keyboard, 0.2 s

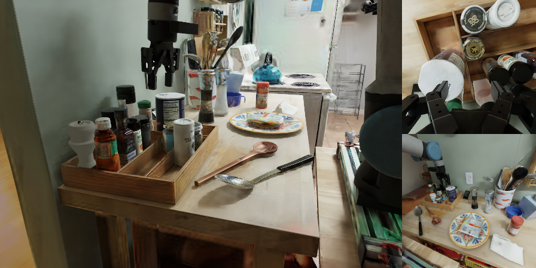R -109 120 743, -8 100 0, -48 -4 -87, 64. Camera 311, 0 34 94, 100 0 0

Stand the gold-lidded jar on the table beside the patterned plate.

> d14 f2 s19 e7 l1
